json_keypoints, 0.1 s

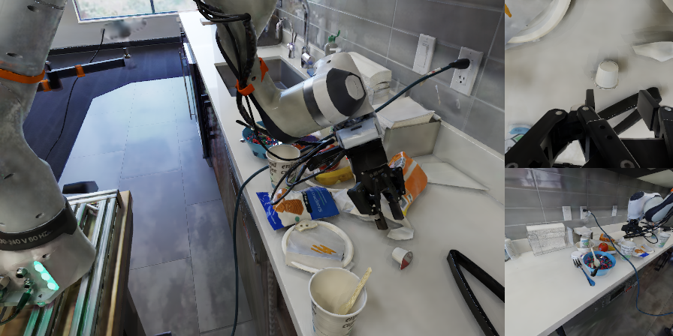R 663 -100 84, 20 -54 -82, 94 35 -1, 47. Camera 300 -542 560, 16 82 -55, 97 -22 -5
{"arm": {"points": [639.3, -35.2, 181.7, 631.8, -112.1, 83.9, 694.4, -88.6, 83.5]}}

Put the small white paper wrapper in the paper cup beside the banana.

{"arm": {"points": [641.2, -35.7, 178.2, 634.4, -112.2, 80.2, 696.5, -88.7, 80.0]}}
